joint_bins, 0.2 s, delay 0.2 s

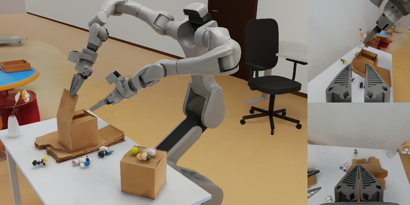R joints 59 -53 -132 -113 149 -29 -49, 457 -196 320, 50 2 -87, 11 -99 3, 0. L joints -18 66 103 -125 -87 22 3, 399 -37 295, 43 -71 -55, -83 -55 7, 56. Base. Camera 1037 1453 897, -51 -79 -34, -84 54 0

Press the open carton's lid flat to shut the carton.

133 113 110 107 115 139 127 0 125 128 128 128 126 132 128 120 128 128 128
